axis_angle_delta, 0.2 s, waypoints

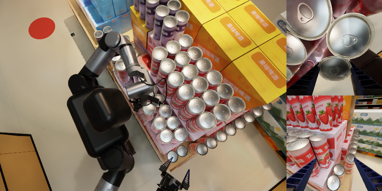R 245 -401 226, 88 40 -24, 42 -91 0, 103. L 226 19 204, 1 0 -100, -72 -69 0, 77. Camera 132 -195 1145, 14 25 -96, 87 -50 0

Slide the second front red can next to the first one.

left position: 0.0 0.0 0.0; gripper: 6.6
